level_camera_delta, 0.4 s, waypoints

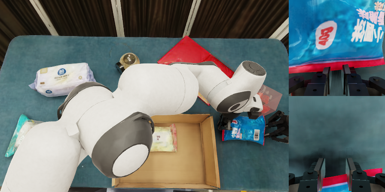R 504 817 151, -44 90 -8, -12 -15 -98, 25. L 326 822 180, 2 95 -31, -13 -30 -95, 13. Camera 849, 0 94 35, 100 0 0

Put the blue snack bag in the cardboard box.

R489447500498501501499 L505444495500499497500
